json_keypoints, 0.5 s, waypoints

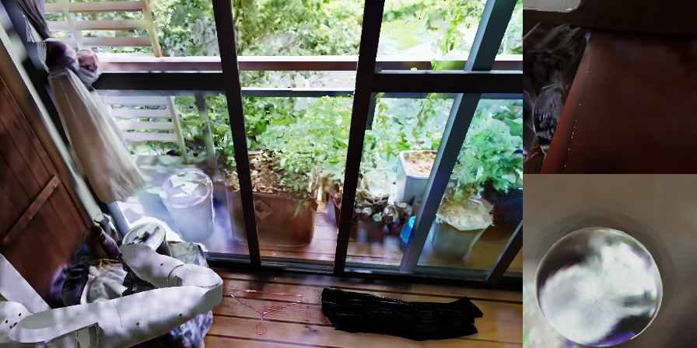R 463 -96 389, -8 -5 -100, 5 100 -5, 89. L 196 319 845, -2 1 -100, -5 100 1, 89. Camera -262 -742 1707, 73 13 -67, 12 -99 -7
{"right": {"points": [472.1, -89.9, 508.9, 460.1, -150.3, 392.4, 465.0, -41.7, 386.4]}, "left": {"points": [198.9, 317.5, 964.6, 193.0, 373.5, 845.4, 198.9, 264.5, 844.0]}}

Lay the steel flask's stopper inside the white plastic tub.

{"right": {"points": [473.4, -87.2, 629.2, 462.1, -148.5, 512.8, 468.3, -38.8, 506.5]}}
